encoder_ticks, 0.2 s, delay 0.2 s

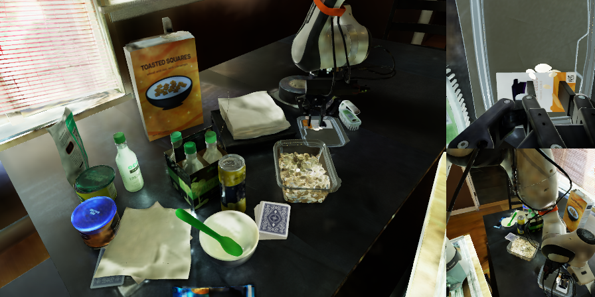R joints -24 37 -10 -123 15 159 15, 454 -310 18, 0 1 -100, 86 51 0, 31. Camera 206 496 533, 49 -63 -60, -81 -58 -5
1778,2470,1940,646,2218,3855,2223,31

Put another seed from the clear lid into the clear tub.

1779,2480,1940,652,2217,3863,2234,31
